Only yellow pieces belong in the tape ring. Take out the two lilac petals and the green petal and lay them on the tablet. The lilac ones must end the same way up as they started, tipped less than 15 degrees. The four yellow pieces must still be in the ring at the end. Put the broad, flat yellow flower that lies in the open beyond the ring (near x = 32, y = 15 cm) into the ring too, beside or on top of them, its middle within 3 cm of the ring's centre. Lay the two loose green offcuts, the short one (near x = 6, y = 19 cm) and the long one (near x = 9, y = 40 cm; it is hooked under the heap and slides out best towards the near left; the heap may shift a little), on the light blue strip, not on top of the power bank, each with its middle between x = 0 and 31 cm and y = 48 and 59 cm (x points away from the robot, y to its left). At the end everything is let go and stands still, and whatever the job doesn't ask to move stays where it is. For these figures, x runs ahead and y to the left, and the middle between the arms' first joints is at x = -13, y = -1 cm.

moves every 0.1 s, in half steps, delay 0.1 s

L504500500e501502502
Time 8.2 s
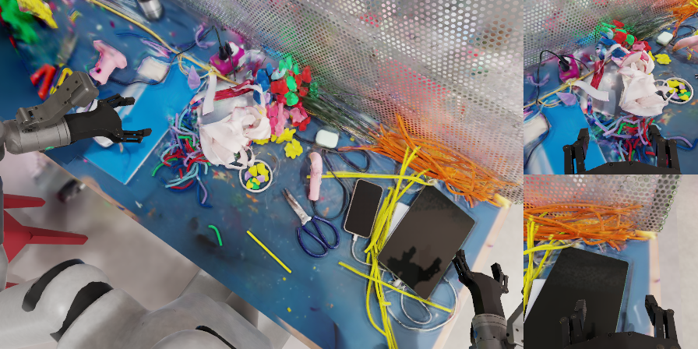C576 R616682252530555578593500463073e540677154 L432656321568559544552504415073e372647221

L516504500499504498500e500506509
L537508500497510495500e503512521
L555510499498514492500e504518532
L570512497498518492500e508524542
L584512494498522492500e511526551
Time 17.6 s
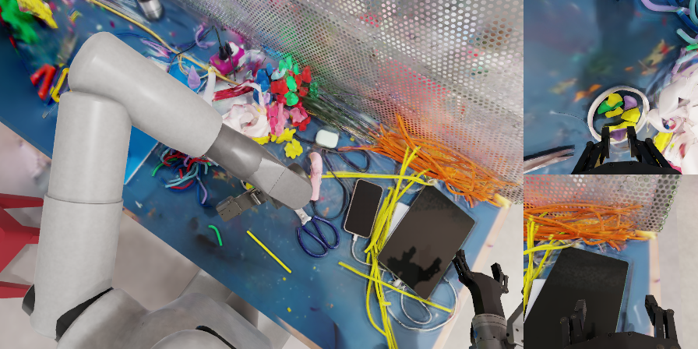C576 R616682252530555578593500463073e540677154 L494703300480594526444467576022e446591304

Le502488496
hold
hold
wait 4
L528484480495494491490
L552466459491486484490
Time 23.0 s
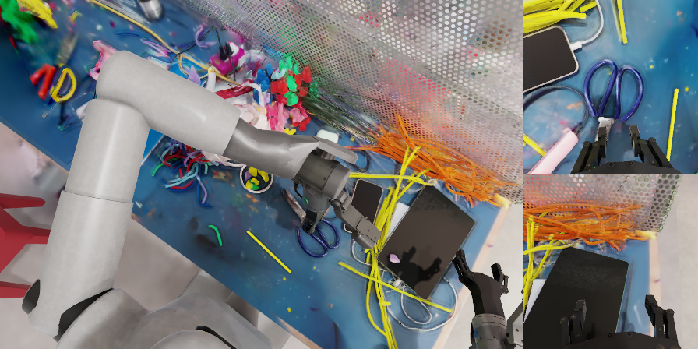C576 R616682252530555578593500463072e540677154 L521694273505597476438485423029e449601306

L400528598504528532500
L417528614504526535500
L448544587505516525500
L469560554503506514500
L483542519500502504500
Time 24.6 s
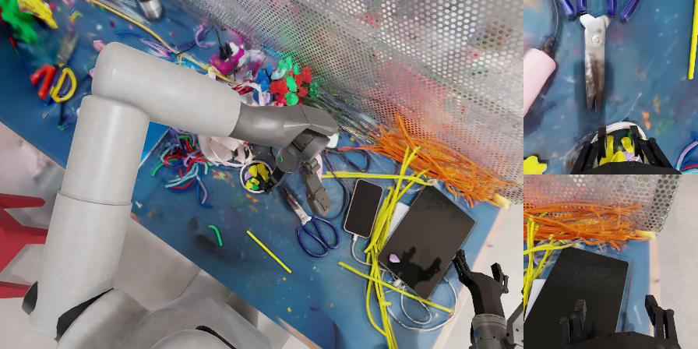C576 R616682252530555578593500463072e540677154 L502706294479596480430471435029e451596305

L499522498
L497520499
L489512504
L483506507
L482504508e481510506
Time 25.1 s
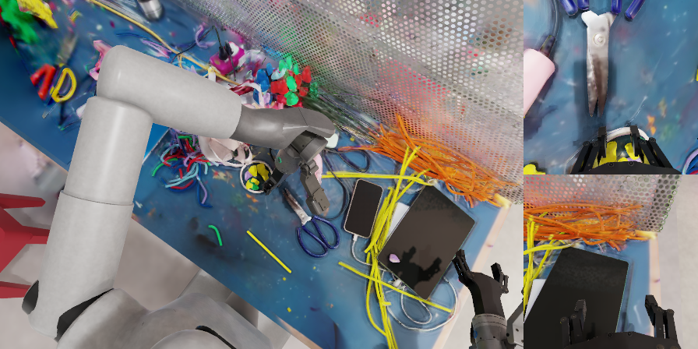C576 R616682252530555578593500463072e540677154 L500709294479596480429471435029e451598305

L486502508e482510505
L495496498
L500490496
L491476500497502502500
L478466506492506502500
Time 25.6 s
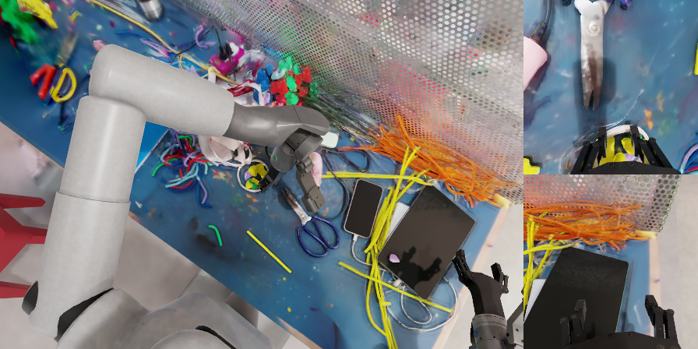C576 R616682252530555578593500463072e540677154 L499708295479596480429471436029e448598306

L461478516487512501500
L445492517485516502500
L461502513490508503500
L488506507
L499504503
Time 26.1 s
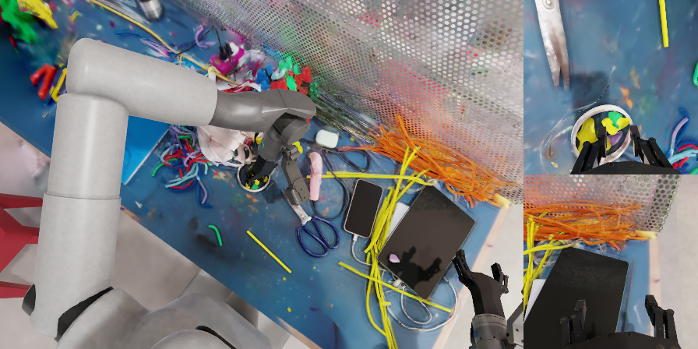C576 R616682252530555578593500463072e540677154 L490705298476593473424464445029e443596306

hold
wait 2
L497502499506506503500
L497502499511510507500
L499508498508506507500
L500516500
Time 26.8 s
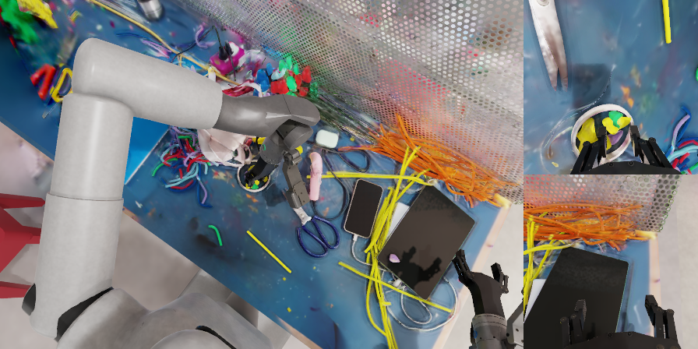C576 R616682252530555578593500463072e540677154 L490705298472593477424464446029e445596306

L498520504
L498518504
L498514505500478500500
L500510504501458502500
L495504512503476501500
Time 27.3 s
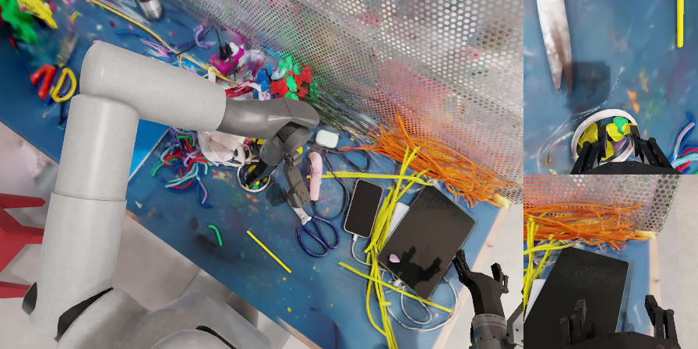C576 R616682252530555578593500463072e540677154 L490709298474593475433464435029e446598306

L491502512502502499500e488508502
L489500513500522500500e496502500
L487500510498534501500
L488500511500542500500
L486498512500546500500
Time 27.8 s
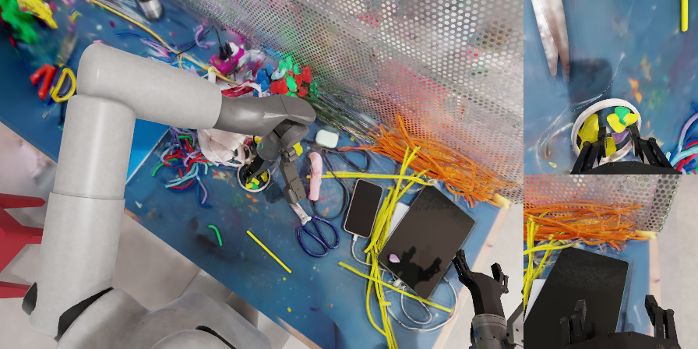C576 R616682252530555578593500463072e540677154 L487710302470594481421465450029e444598306

L490498506501548497500
L493500504502550496500
L494500501501550497500
L496498500501548497500e496494500
L497498499501528497500e492500502
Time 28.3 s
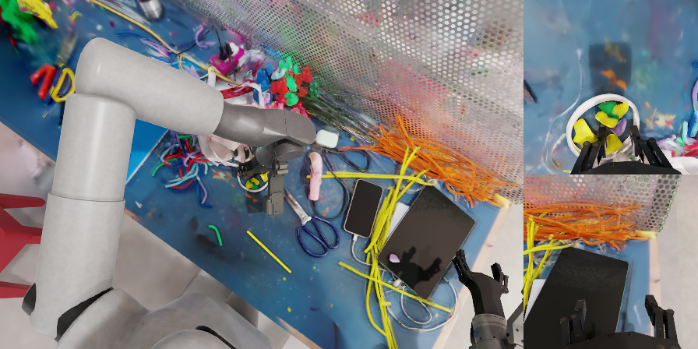C576 R616682252530555578593500463072e540677154 L485710304467594497406467489029e445595306

L499498494499506498500
hold
hold
hold
L503500501500512500500
L505500504500524500500
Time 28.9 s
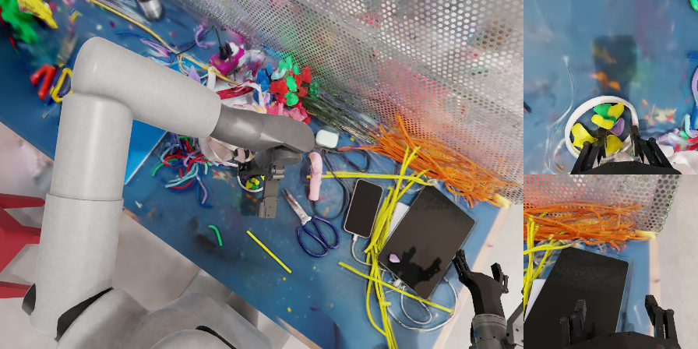C576 R616682252530555578593500463072e540677154 L485710304468595498406468494029e442595306

L503502501500518484500
L498506501500506468500
L490506499499500466500
L492506498498498469500e391532502
L494506497499498473500e402544501
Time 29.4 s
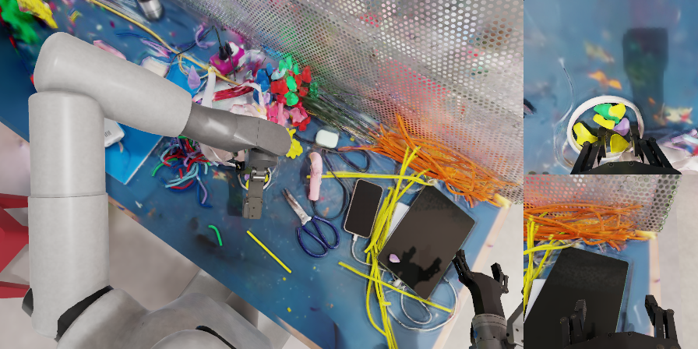C576 R616682252530555578593500463072e540677154 L486711305491600502400491503029e431595306

L495508491497498479500
L498504492499500489500
L498502497e483512498
L497502499e493510499
hold
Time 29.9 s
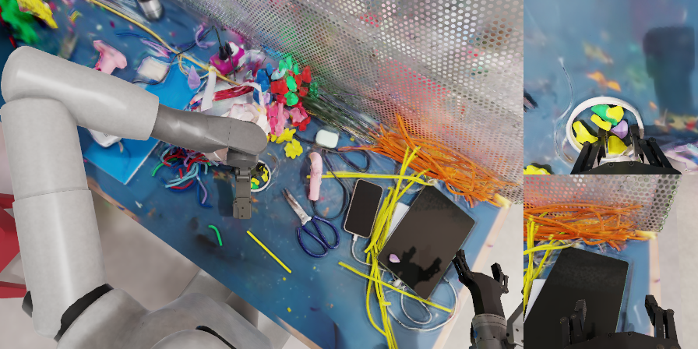C576 R616682252530555578593500463072e540677154 L486712304500600501400500502029e419600306

hold
hold
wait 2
L500500500500500500484
L500500500500500500484
L500500500500500500489
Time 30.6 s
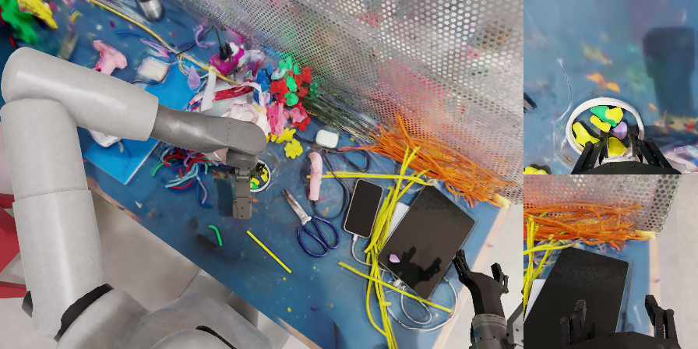C576 R616682252530555578593500463072e540677154 L485712304500600500400500502022e418601306

L500500500500500500495
L500500500500500500495
L500500500500500500495
L500496500500500500505
L500490500
L503482498
L506476499e485506497
L508472498e485506497
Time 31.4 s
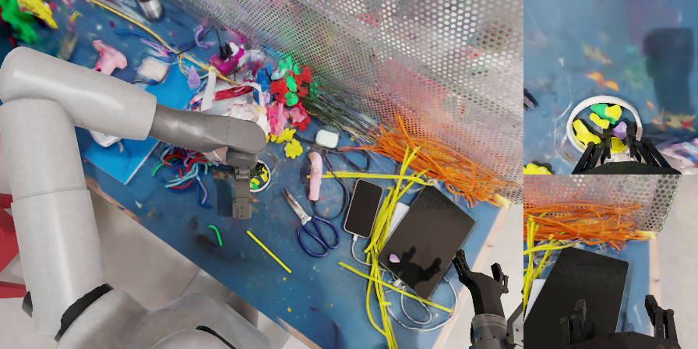C576 R616682252530555578593500463072e540677154 L485709304499600501400499502019e417600306

L508472493
L511474491
L515476494
L510486497
L505494497
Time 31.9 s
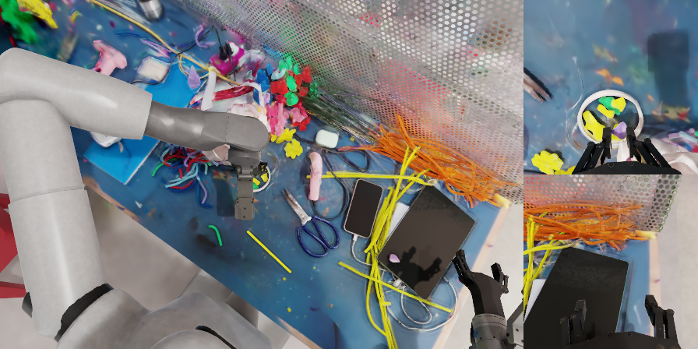C576 R616682252530555578593500463072e540677154 L487704303500600500400500502019e417600305

hold
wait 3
L529482479499504498500
L555464459499508494500
L596464446500516488500
L618474440501520486500
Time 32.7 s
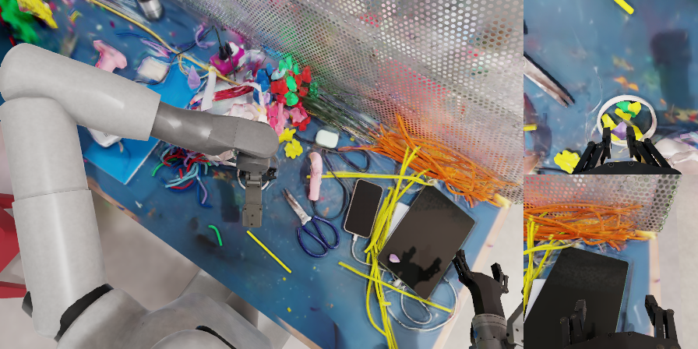C576 R616682252530555578593500463072e540677154 L498698296504600500400504507019e424598306

L630478438500522484500
L630478438500522484500
L631478439502522483500
L631476439502522483500
L630476442501522486500
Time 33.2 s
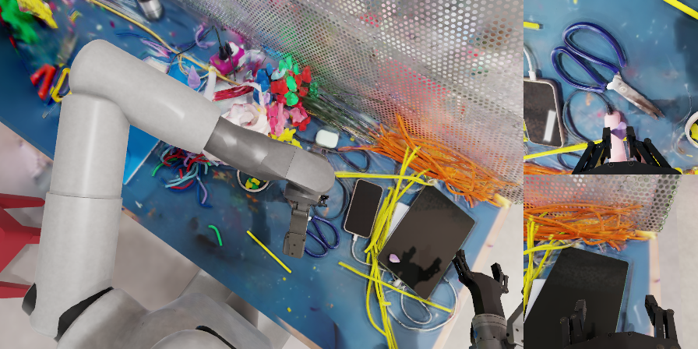C576 R616682252530555578593500463072e540677154 L530692280518598499405518526019e448598305

L633476443501522486500
L635488446504520486500
L636500448505520488500
L634522449504520491500
L633538454503520494500
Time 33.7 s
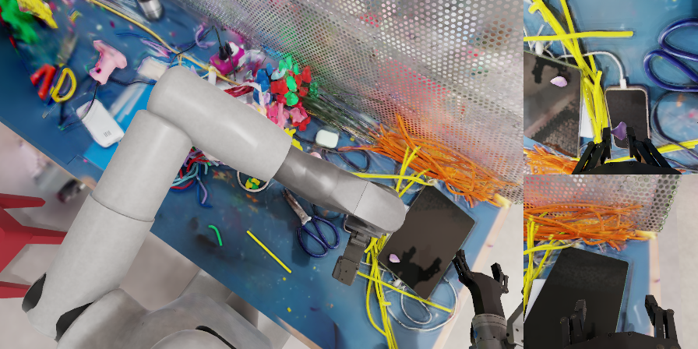C576 R616682252530555578593500463072e540677154 L561690268527596497413526543019e470601297

L613552464503516498500e589572434
L594560472503510498500e573584433
L555560476
L527554482
L508532491e492594486
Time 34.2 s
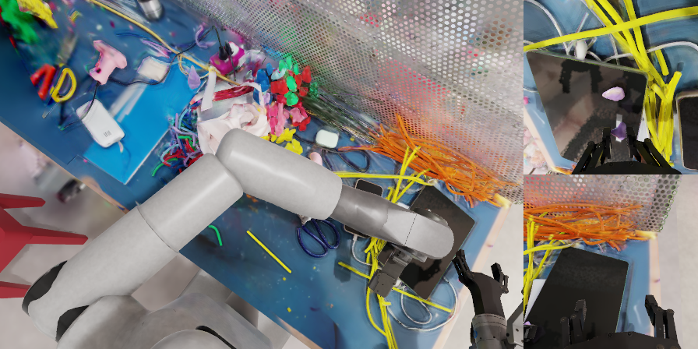C576 R616682252530555578593500463072e540677154 L584702262530595500420525554019e488618283

L501516481492498502500e495548491
L501502493
L499504498
hold
Le501490502
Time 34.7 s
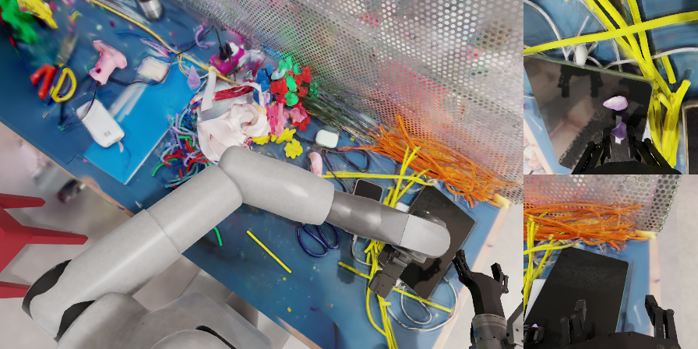C576 R616682252530555578593500463072e540677154 L584704260529596497419526553019e487629282

Le501488502
Le501488502
Le502488503
Le502486503
Le502486503
L500500500500500500526
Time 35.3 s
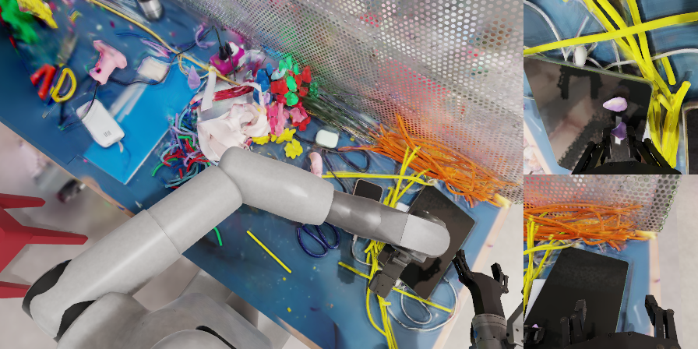C576 R616682252530555578593500463072e540677154 L584705260529596497419526553019e487629281

L500500500500500500526
L498498501500500500519
L494500506501500502506
L480476509
L467450512
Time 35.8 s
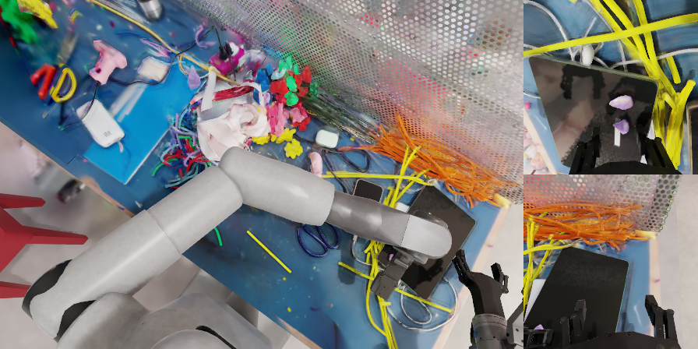C576 R616682252530555578593500463072e540677154 L584703259529595497420527553043e486628283

L436436525503502501500e450446563
L404438534504506502500e425434579
L381454554510508506500
L376462550508508507500
L372482550510508513500
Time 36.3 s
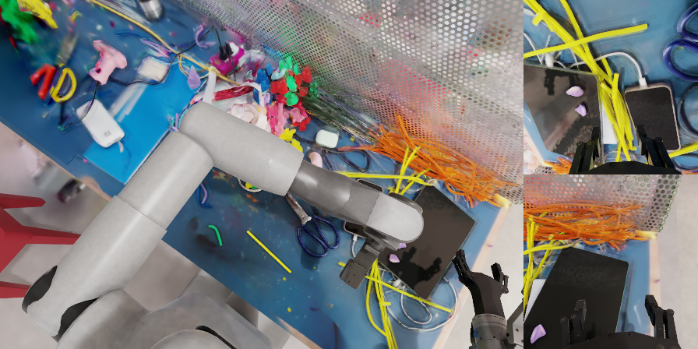C576 R616682252530555578593500463072e540677154 L559690267524597499421521558044e470617298

L372498554513508518500e425438538
L373514556516508523500e439432526
L375518567519508526500
L374520565516508528500
L374518562516508528500
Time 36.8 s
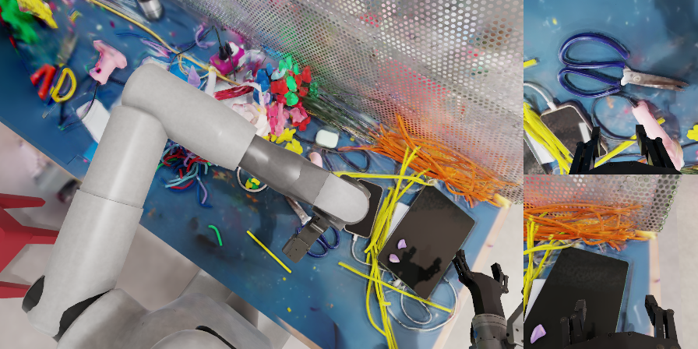C576 R616682252530555578593500463072e540677154 L531693280506599509423499564044e455607305

L376516566517508530500e456454507
L377516567515508531500e465438499
L381512574515506531500
L383512573515504531500
L417532552512504521500e497470495
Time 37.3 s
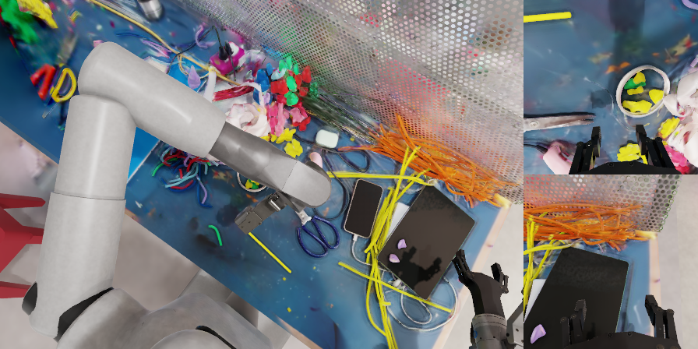C576 R616682252530555578593500463072e540677154 L497698299478595524433468567044e445598306

L448550534507502512500e513486495
L476534514503500505500
L491512505
hold
hold
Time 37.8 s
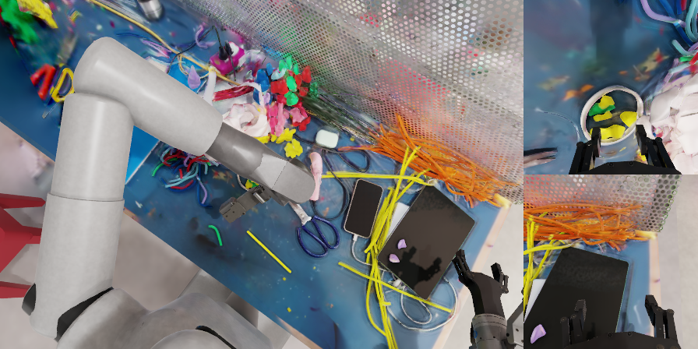C576 R616682252530555578593500463072e540677154 L491704303474593527435462566044e446595305

hold
L499500498500506500500
L498500497500512500500
L500506496498508501500e514476492
L501512497e522476490
L505510504
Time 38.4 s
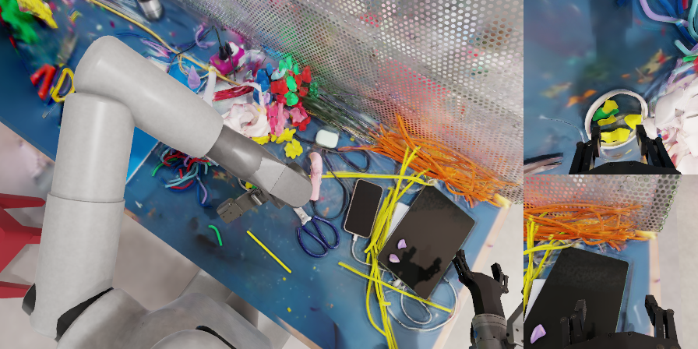C576 R616682252530555578593500463072e540677154 L491706302475593527439463570044e447594305

L506510499
L509512495
L509514492
L501510490493480492500e496498500
L493508488488460486500e469500506
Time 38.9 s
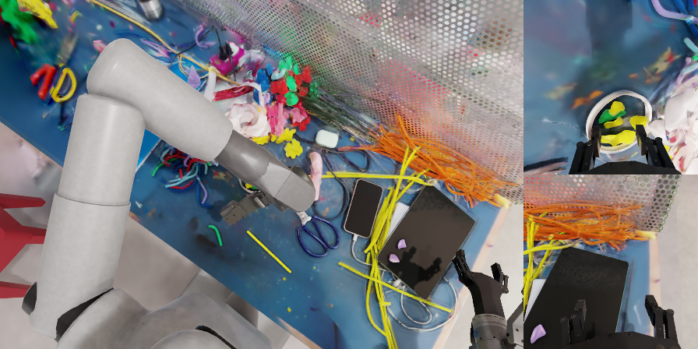C576 R616682252530555578593500463072e540677154 L492709299475594524435466567044e450594304

L490500499494470490500
L494498497500490496500
L496498493
hold
hold
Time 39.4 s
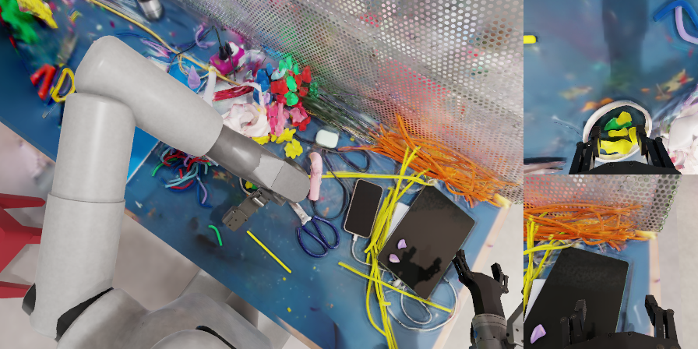C576 R616682252530555578593500463072e540677154 L490709298476595519425470559044e446594305

hold
L497500499496478493500
L494502494491460489500
L495506498486472480500
L499510503484492472500
L493510499484498472500
